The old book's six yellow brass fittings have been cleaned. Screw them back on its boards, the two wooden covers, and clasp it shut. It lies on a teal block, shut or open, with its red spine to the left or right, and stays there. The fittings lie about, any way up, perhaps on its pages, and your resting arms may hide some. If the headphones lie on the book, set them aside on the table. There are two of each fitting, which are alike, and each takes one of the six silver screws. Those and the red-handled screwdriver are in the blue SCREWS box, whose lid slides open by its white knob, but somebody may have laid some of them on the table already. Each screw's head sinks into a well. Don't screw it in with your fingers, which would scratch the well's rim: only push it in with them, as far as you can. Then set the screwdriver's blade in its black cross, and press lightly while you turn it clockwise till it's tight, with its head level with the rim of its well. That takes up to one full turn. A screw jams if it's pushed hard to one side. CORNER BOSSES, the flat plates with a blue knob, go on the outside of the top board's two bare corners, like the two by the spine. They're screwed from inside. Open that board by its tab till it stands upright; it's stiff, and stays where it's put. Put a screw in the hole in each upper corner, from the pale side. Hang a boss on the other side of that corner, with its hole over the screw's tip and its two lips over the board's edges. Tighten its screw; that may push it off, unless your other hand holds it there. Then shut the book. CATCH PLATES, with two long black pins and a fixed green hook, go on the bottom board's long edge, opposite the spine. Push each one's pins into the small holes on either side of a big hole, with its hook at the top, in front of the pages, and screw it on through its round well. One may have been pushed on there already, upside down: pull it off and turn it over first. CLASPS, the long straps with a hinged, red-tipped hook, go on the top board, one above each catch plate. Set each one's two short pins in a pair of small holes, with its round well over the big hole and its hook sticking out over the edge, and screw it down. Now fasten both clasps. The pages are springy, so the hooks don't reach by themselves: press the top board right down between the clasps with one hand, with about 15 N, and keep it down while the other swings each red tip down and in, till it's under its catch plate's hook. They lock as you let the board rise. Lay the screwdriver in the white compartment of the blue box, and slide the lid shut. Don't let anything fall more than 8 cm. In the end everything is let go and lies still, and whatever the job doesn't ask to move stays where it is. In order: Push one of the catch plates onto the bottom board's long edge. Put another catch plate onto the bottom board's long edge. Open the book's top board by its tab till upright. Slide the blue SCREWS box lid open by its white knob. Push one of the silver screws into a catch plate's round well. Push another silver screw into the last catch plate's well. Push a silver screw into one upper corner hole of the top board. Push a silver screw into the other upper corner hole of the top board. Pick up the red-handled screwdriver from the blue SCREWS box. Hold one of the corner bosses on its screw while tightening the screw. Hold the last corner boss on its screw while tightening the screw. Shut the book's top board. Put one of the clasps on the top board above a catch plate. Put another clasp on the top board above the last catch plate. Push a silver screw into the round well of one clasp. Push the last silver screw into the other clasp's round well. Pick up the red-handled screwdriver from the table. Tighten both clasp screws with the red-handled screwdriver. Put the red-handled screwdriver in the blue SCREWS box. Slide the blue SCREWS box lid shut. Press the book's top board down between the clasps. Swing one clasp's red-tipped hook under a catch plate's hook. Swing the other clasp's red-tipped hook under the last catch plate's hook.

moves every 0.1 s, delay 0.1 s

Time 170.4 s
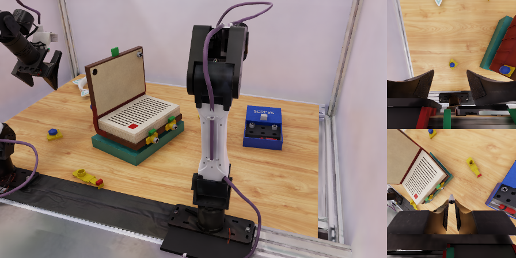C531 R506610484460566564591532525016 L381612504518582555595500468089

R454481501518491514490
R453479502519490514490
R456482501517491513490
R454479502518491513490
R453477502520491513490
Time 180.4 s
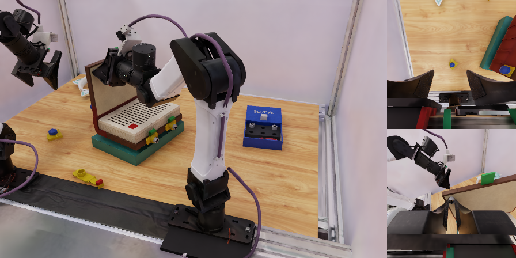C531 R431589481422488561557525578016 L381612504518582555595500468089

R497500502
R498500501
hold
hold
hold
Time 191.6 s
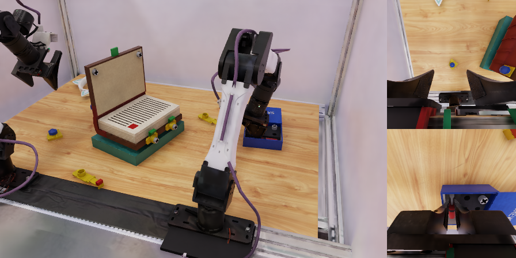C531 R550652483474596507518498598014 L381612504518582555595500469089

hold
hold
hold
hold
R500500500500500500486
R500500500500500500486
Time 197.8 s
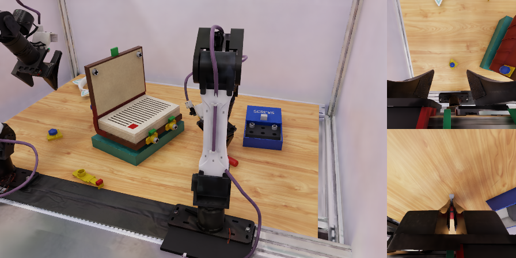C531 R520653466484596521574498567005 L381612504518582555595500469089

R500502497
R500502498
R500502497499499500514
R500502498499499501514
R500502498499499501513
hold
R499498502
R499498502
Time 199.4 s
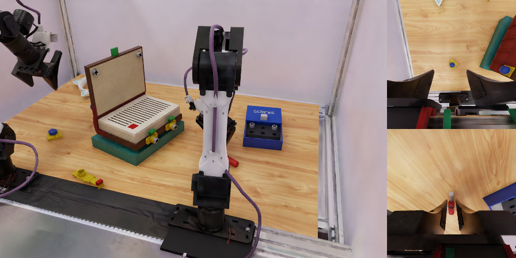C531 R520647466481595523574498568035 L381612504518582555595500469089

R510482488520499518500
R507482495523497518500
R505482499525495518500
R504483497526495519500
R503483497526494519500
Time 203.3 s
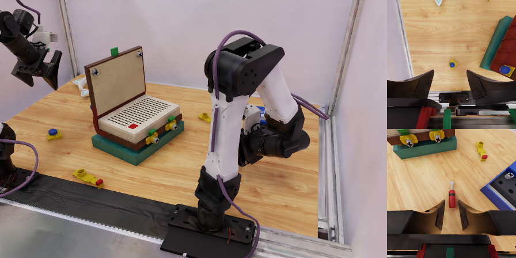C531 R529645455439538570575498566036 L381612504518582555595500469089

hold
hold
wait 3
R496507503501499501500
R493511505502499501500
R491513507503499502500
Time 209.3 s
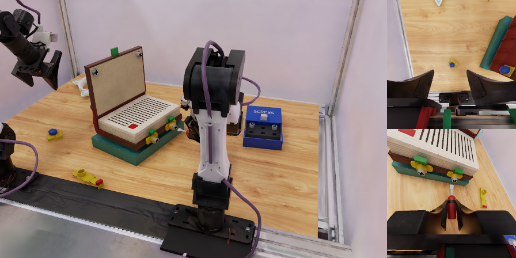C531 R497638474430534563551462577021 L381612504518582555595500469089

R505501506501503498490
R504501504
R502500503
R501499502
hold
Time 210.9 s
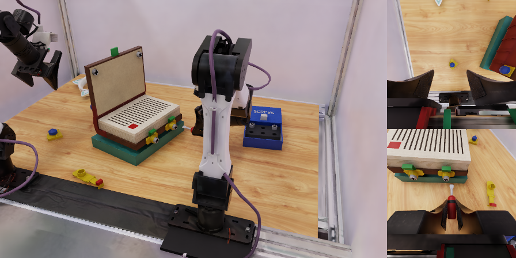C531 R501639481424537554557497582021 L381612504518582555595500469089

R496495490474498522490
R496494490475498521490
R496493491476498521490
R491493489482498517490
R487493489488498513490
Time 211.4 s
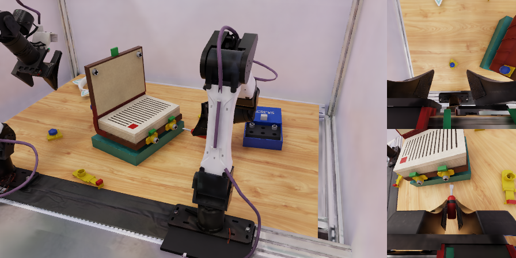C531 R501641481418537543554529579021 L381612504518582555595500469089

R485492489493498510490
R487491491496498508490
R487493494497498507490
R487495496497498506490
R488495496498498506490
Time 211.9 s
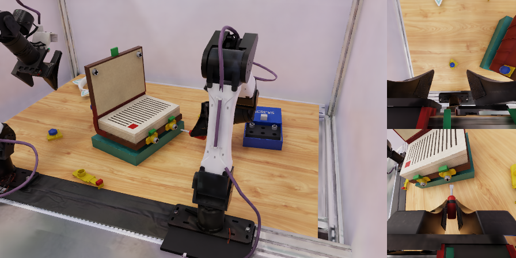C531 R499641480417537541554535577021 L381612504518582555595500469089

R490495496498498506490
R493496495499499505490
R493496494499499505490
R493496494499498505490
R493495494499498505490
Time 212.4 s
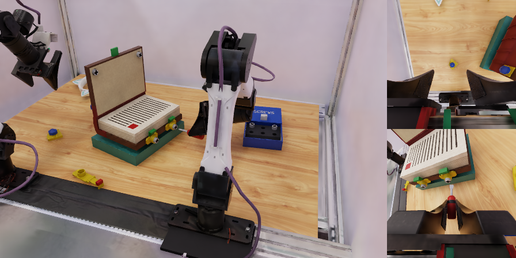C531 R498642480417537541554536576021 L381612504518582555595500469089

R493494495499498505490
R494495496499499504490
R496497496499499503490
R497498498
R499498500
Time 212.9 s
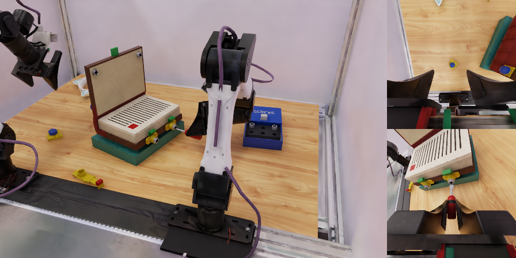C531 R496640479415533540551539577021 L381612504518582555595500469089

hold
hold
R500499501
hold
R499499501
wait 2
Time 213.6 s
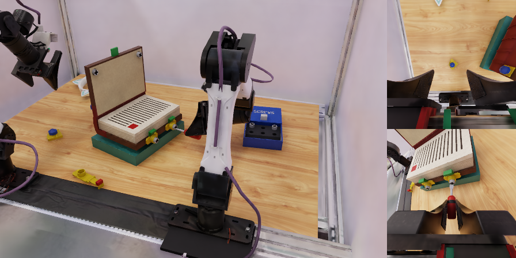C531 R496640479414533539550540577021 L381612504518582555595500469089

R500499502
R500499502
R500499502
hold
hold
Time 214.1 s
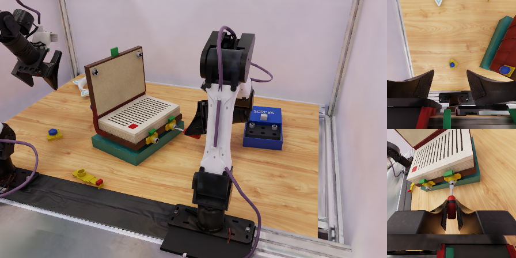C531 R495640479414533540550539577021 L381612504518582555595500469089

R501502501
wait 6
R506496500501500500490
R511491501503501501490
R508494500502501501490
R505496502502500500490
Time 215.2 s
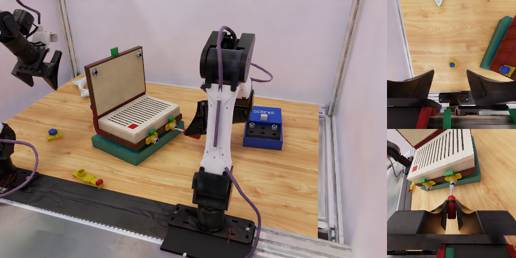C531 R495640479414533539550539577021 L381612504518582555595500469089

R502498503501500500490
R500500503500499499490
R500500503
R501500503
R502500504
R501500504
R501500504
R501500504
R501500504
R501500504
R500501502
R499502500
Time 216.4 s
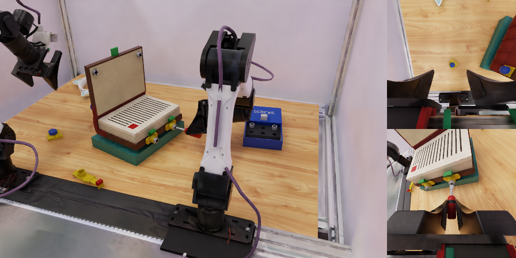C531 R496639480415533540551538577021 L381612504518582555595500469089

R499502500
hold
R499500500
hold
hold
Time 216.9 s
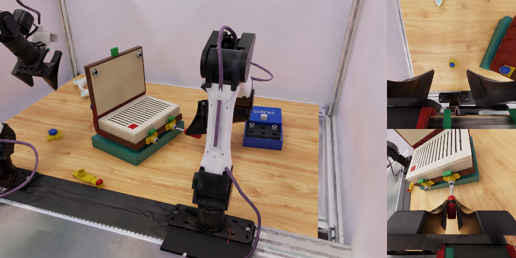C531 R496640480414534539551539577021 L381612504518582555595500469089

hold
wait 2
R500500501
R499500501
hold
hold
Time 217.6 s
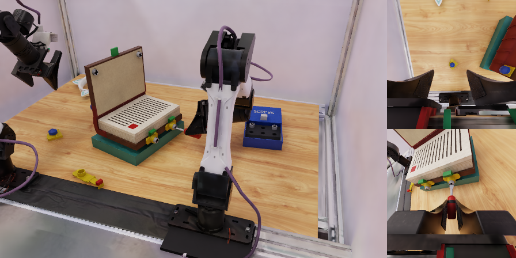C531 R496640480414534539551539577021 L381612504518582555595500469089

R500500500
R500500500
hold
R499500500
R497502499
R496503498499500501490
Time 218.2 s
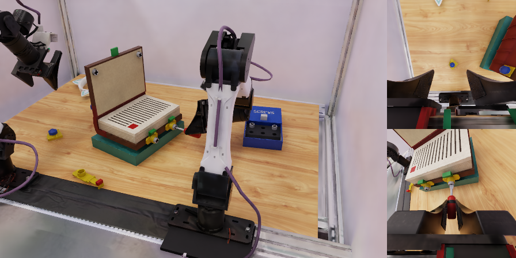C531 R495640481415534540551538577021 L381612504518582555595500469089

R495503498
R496503498
R496502499
R495502499
R496502501
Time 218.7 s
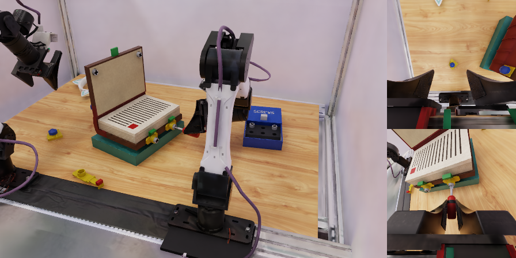C531 R494640481414533540550539577021 L381612504518582555595500469089

R496501502500501500490
R498501501
R498501501
hold
hold
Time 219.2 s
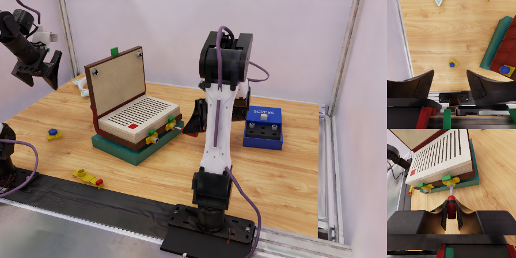C531 R493640482414533540551540576021 L381612504518582555595500469089

R501498502495500503490
R503495504488501508490
R502495504482501512490
R502495505479500515490
R501496504480499516490
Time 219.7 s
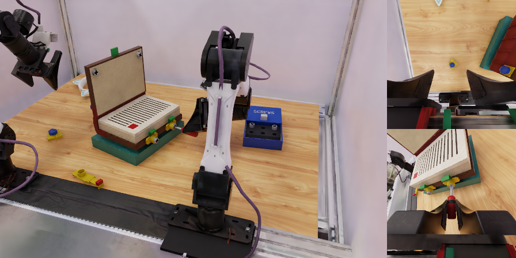C531 R494640482413532536549553570021 L381612504518582555595500469089

R502496504481499516490
R501498503483499515490
R499500501484499513490
R499501500488499510490
R500500500493499507490
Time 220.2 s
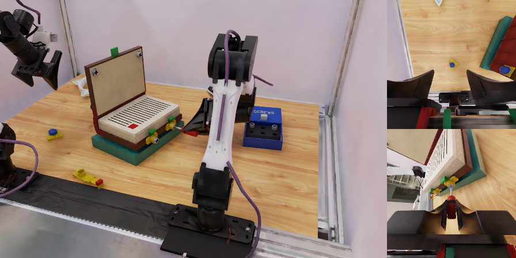C531 R494640482407524528536580549020 L381612504518582555595500469089

R500500500498499504490
hold
hold
R500500500500500500490
hold
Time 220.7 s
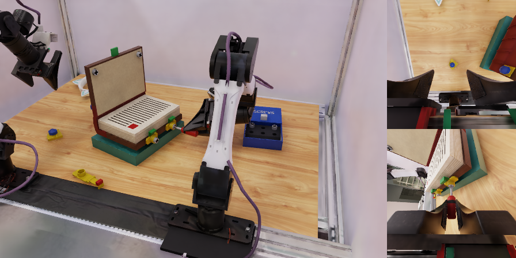C531 R494640482407524527534581548020 L381612504518582555595500469089

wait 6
R498502497503500497490
R496503495506499494490
R507503491505500494490
R519503488504500493490
R517503486508500491490
R510503484512499488490
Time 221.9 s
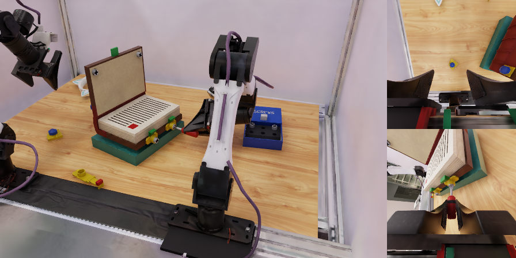C531 R496641481407525528537576553020 L381612504518582555595500469089

R503502487517499486490
R500497491522499484490
R503493500527500482490
R504494504528500482490
R503497504526501482490
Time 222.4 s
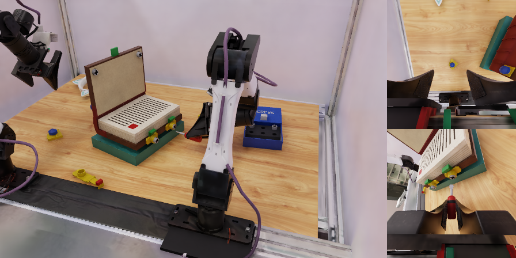C531 R497641476412532534547557568020 L381612504518582555595500469089

R503499504525501482490
R503498505525501481490
R504496507527501481490
R505496507527501481490
R505496506527502482490
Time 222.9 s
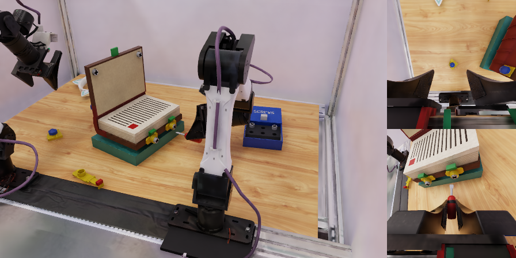C531 R496641476418538543554528579021 L381612504518582555595500469089

R505496506527502482490
R505495507528502481490
R505494508528502481490
R506493509529502481490
R506493509529502481490
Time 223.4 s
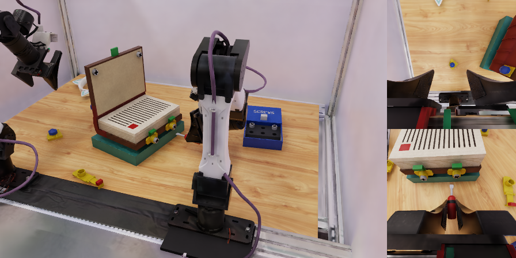C531 R496642475425539553556497582021 L381612504518582555595500469089

R507493509529502481490
R507492509529502481490
R507490509530502480490
R507489509531503480490
R507487509531503481490
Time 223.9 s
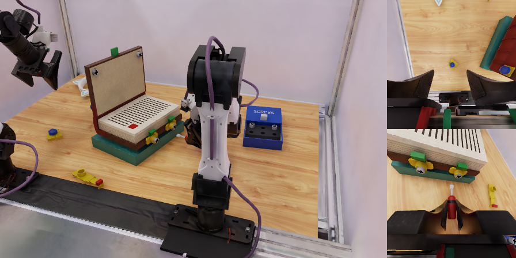C531 R496643474431537562552465578021 L381612504518582555595500469089

R508488509530503481490
R508488509530503481490
R506484515525504486490
R503481519519504491490
R501481520514504494490
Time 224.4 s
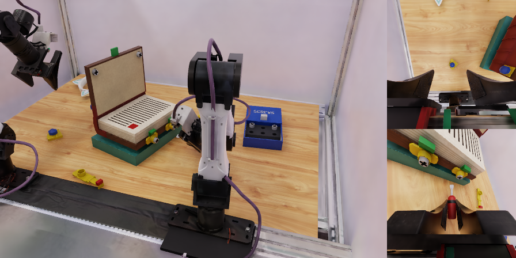C531 R495643474436533569544442568021 L381612504518582555595500469089

R499484516511503496490
R500486513508503497490
R503488512507503498490
R504487512507504498490
R504487512507504498490
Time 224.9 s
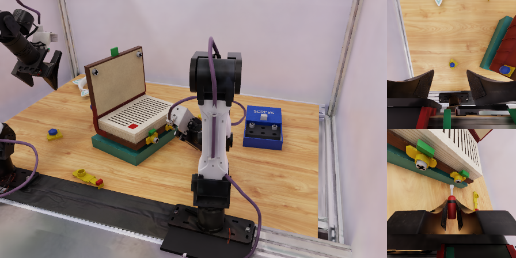C531 R494642476436531571542437566021 L381612504518582555595500469089

R504487511506503499490
R504487511506503499490
R504487511506503499490
R503488510506503499490
R503489509505503499490
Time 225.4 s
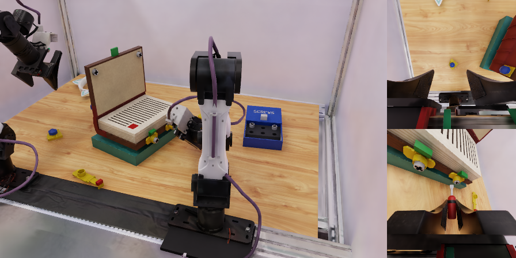C531 R493642477437531571542436565021 L381612504518582555595500469089

R502489509505503499490
R502491508504503500490
R502491507504503500490
R502492507504503500490
R503492506503503500490
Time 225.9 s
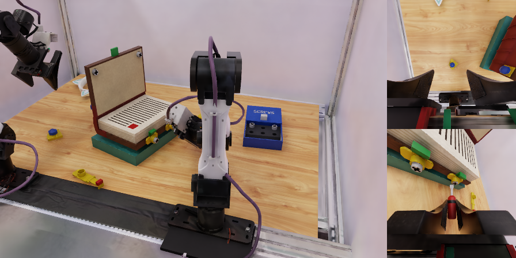C531 R493641478438530572542435563021 L381612504518582555595500469089

R502493505503502500490
R502495504
R501495503
R501497502
hold
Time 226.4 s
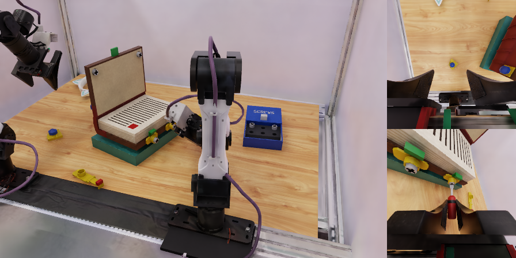C531 R494640480439528574543433561021 L381612504518582555595500469089

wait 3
R499500499
hold
hold
R499501498
R499501498
R498501498
R498501498
R499501498
R500502498
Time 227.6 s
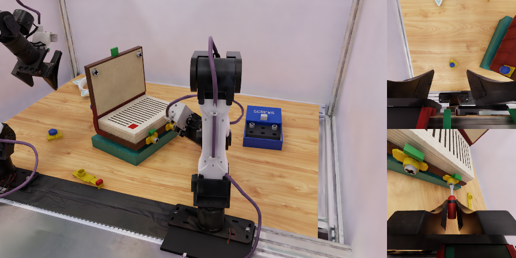C531 R494639480439528574542433560021 L381612504518582555595500469089

R500502498
R500502498
R500502498
R500502498
R500502498
R499502498
R499501498
R499501499
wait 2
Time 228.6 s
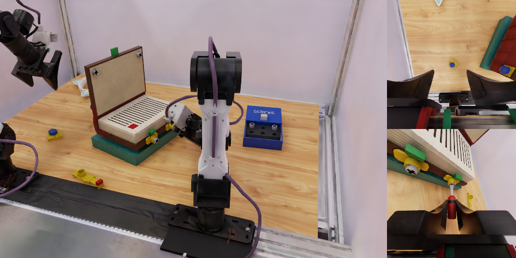C531 R493639479439528574543433561021 L381612504518582555595500469089

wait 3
R499500500
R499500501
R498500501
hold
R499498503
R499497505501501500490
R498498504
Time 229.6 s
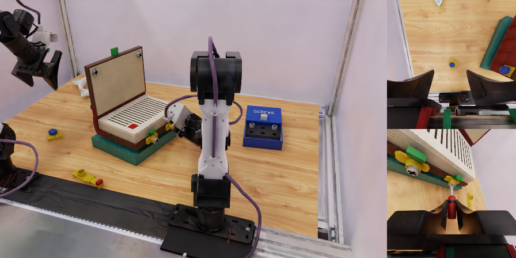C531 R493639479439528574543433561021 L381612504518582555595500469089

R497500503500500500490
R498500503
R500501502
R500501502
R500501502
R500501502
R500501502
R500501502
R500501502
R500501502
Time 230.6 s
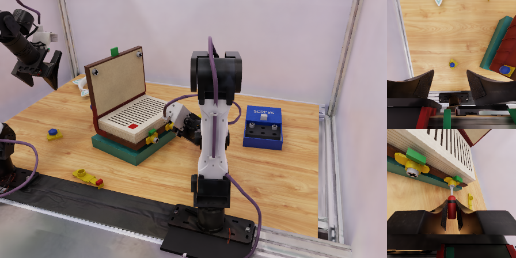C531 R492639480439528574543433560021 L381612504518582555595500469089

R500500502
hold
hold
R501499502494499505490
R502497502488497510490
R502497502482497514490
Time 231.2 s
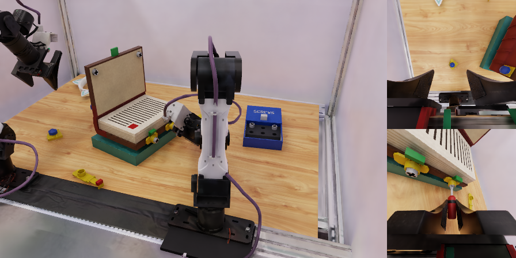C531 R492639480438529573544436563021 L381612504518582555595500469089

R500496500479497516490
R500498498478498516490
R501499497477499515490
R501499496477499515490
R501499496477499515490
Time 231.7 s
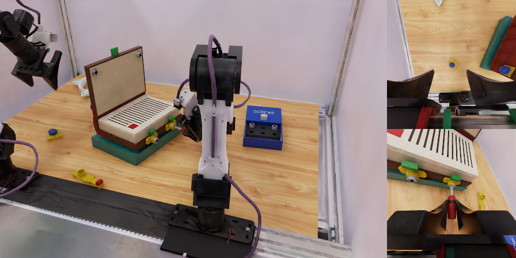C531 R493639481430534563552464577021 L381612504518582555595500469089

R501499496477499516490
R499500495476499517490
R498500495476499517490
R498500495477499517490
R498499496477499517490
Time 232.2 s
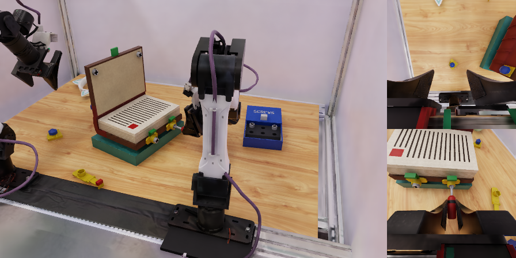C531 R493639482425537554556493583021 L381612504518582555595500469089

R498499496477499517490
R498499496477499517490
R499498496478499516490
R499498496478499516490
R499497496479499516490
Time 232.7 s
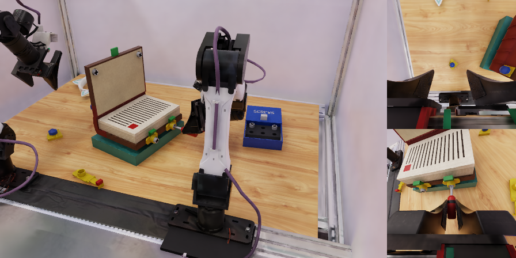C531 R493640482417536544554527580021 L381612504518582555595500469089

R499497496479499517490
R499497496479499517490
R500497496479499517490
R500497497479499516490
R500496497480499516490
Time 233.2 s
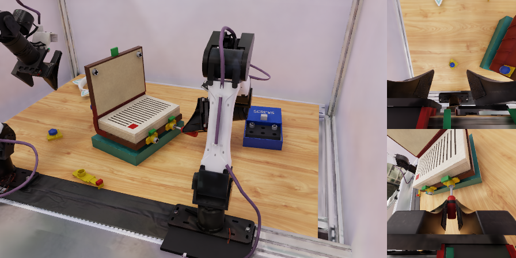C531 R493640482411530534546558568021 L381612504518582555595500469089

R500496497480499516490
R499498497481499515490
R498500497481498514490
R498500496488499510490
R498500496495499506490
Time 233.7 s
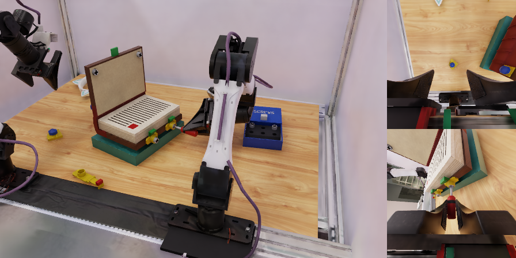C531 R493640482406522525531584544021 L381612504518582555595500469089

R500500496
R500499497
R500500500500500500490
hold
hold
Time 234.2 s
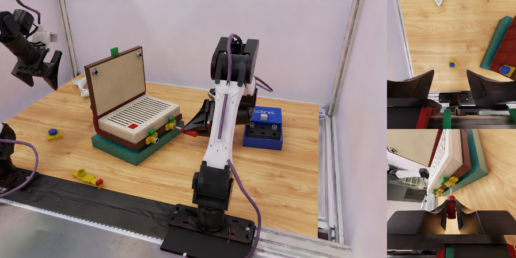C531 R493640482406521525531584545021 L381612504518582555595500469089

hold
hold
hold
hold
hold
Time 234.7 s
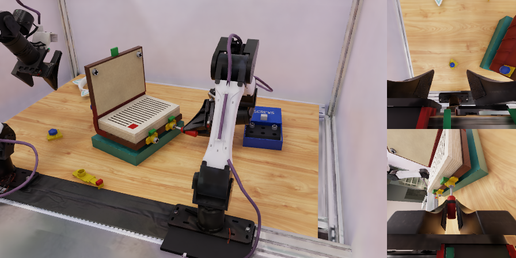C531 R493640482406521525531584545021 L381612504518582555595500469089

R501502498504500497490
R501503496506500494490
R510503491506500494490
R520503488506500494490
R515503485510499491490
R509503483514499489490
R500501484518498488490
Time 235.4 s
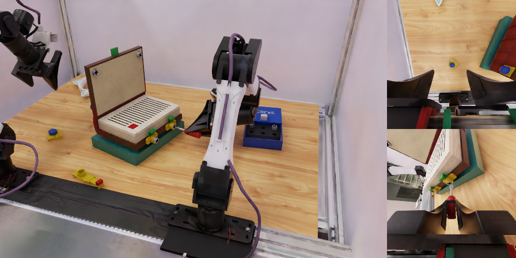C531 R497642481407524527535578551021 L381612504518582555595500469089

R497495488522498486490
R501491498527499484490
R501493501527500484490
R500496501526500485490
R499497501524500485490
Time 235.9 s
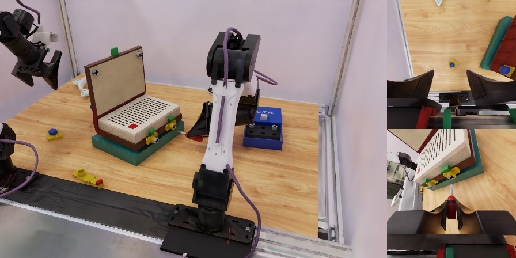C531 R497642477412532534546557568021 L381612504518582555595500469089

R500497501525500485490
R500496501525500484490
R501496501526500484490
R501496502526500484490
R501496502526500484490
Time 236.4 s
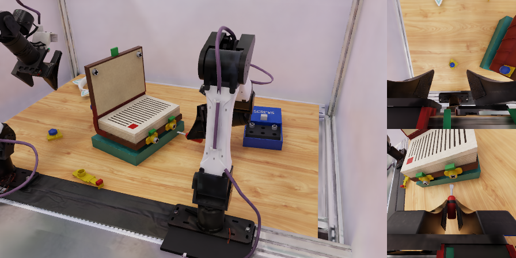C531 R497642477418537544555524580021 L381612504518582555595500469089

R501496502526500484490
R501496503527500483490
R502495503528500483490
R502495503528500483490
R503494504528501483490
